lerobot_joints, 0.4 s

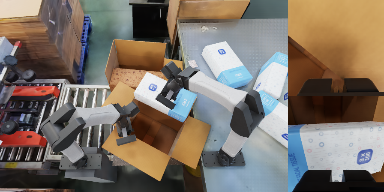R joints 41 105 86 -53 1 -108, 354 -106 444, 25 18 -95, 48 83 29, 0. L joints -51 97 47 -38 4 115, 202 144 306, -1 -8 -100, -24 97 -7, 0. Camera -122 46 1212, 48 -1 -88, -2 -100 0
{"right_j1.pos": 40.7, "right_j2.pos": 104.7, "right_j3.pos": 85.7, "right_j4.pos": -52.7, "right_j5.pos": 1.4, "right_j6.pos": -108.4, "right_grip.pos": 0, "left_j1.pos": -51.4, "left_j2.pos": 96.6, "left_j3.pos": 47.4, "left_j4.pos": -37.8, "left_j5.pos": 3.6, "left_j6.pos": 114.8, "left_grip.pos": 0}

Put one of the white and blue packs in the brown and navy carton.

{"right_j1.pos": 40.6, "right_j2.pos": 106.5, "right_j3.pos": 85.5, "right_j4.pos": -50.2, "right_j5.pos": 2.4, "right_j6.pos": -109.8, "right_grip.pos": 0, "left_j1.pos": -51.5, "left_j2.pos": 99.1, "left_j3.pos": 46.1, "left_j4.pos": -35.3, "left_j5.pos": 2.0, "left_j6.pos": 114.9, "left_grip.pos": 0}
